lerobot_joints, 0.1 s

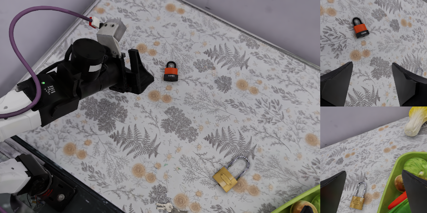R joints 6 24 27 -6 8 21, 262 -289 249, 100 -5 -7, -7 -94 -33, 93. L joints -14 71 48 -7 -1 -32, 364 202 177, 84 -18 -51, 8 -89 45, 68. Camera 139 -6 762, 29 19 -94, 54 -84 0
{"right_j1.pos": 5.6, "right_j2.pos": 24.4, "right_j3.pos": 26.7, "right_j4.pos": -6.4, "right_j5.pos": 8.4, "right_j6.pos": 20.9, "right_grip.pos": 100, "left_j1.pos": -13.7, "left_j2.pos": 71.5, "left_j3.pos": 47.8, "left_j4.pos": -7.2, "left_j5.pos": -0.8, "left_j6.pos": -32.2, "left_grip.pos": 73}

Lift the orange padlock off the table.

{"right_j1.pos": 5.6, "right_j2.pos": 24.4, "right_j3.pos": 26.7, "right_j4.pos": -6.4, "right_j5.pos": 8.4, "right_j6.pos": 20.9, "right_grip.pos": 100, "left_j1.pos": -19.0, "left_j2.pos": 91.9, "left_j3.pos": 66.3, "left_j4.pos": -19.3, "left_j5.pos": -16.4, "left_j6.pos": -36.9, "left_grip.pos": 72}
